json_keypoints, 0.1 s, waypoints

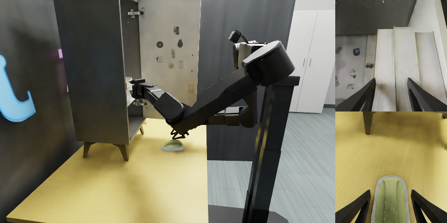R 378 -229 91, 80 24 -56, 28 -96 0, 63. L 609 -152 418, 78 -63 0, 1 0 -100, 49. Camera 242 985 698, 13 -93 -34, -99 -14 0
{"right": {"points": [282.7, -257.0, 157.5, 366.5, -188.7, 90.8, 390.0, -268.5, 90.5]}, "left": {"points": [516.0, -77.1, 417.8, 609.7, -152.1, 383.6, 609.3, -152.3, 452.8]}}

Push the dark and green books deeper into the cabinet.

{"right": {"points": [281.8, -257.6, 135.1, 363.6, -189.0, 66.0, 388.0, -269.4, 66.2]}, "left": {"points": [526.8, -78.6, 420.5, 621.8, -151.9, 385.2, 621.8, -152.1, 455.2]}}
